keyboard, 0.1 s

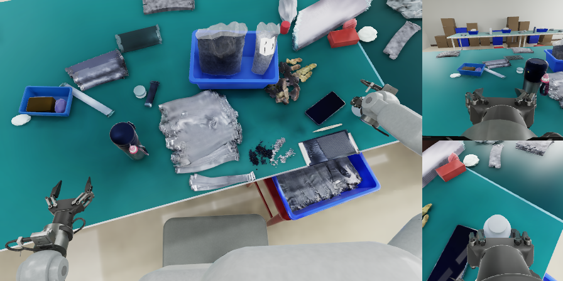R 612 980 535, 32 82 46, 82 0 -57, 64. L -426 845 201, -12 42 90, 99 0 14, 89. Camera 1035, 0 93 37, 100 0 0

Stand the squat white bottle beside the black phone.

R> d5 f1 s1 e1 x40
